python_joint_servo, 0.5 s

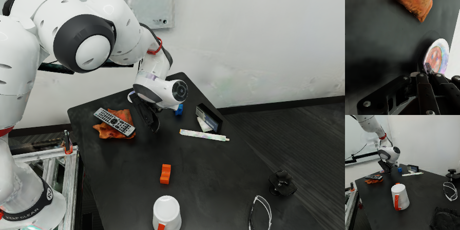R joints 21 36 16 -121 65 139 -53, 367 436 17, -35 64 -68, -33 60 73, 5. Camera 342 -359 784, 14 66 -74, 98 -20 0
arm.servo_j([0.360, 0.635, 0.273, -2.106, 1.137, 2.421, -0.917])
arm.gripper.move(0.005)

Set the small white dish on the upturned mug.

arm.servo_j([0.295, 0.542, 0.256, -2.150, 1.073, 2.345, -0.890])
arm.gripper.move(0.000)
